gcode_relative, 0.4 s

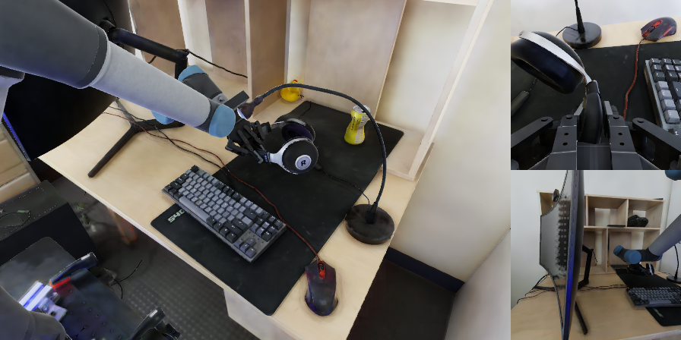R 644 -90 111, -3 -80 -60, -99 11 -9, 17. Camera 92 -468 639, 61 44 -66, 56 -83 -3

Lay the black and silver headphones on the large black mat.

G91 G1 X-2.0 Y-0.9 Z-0.5 A-0.3 B-0.4 C0.0 S0.0
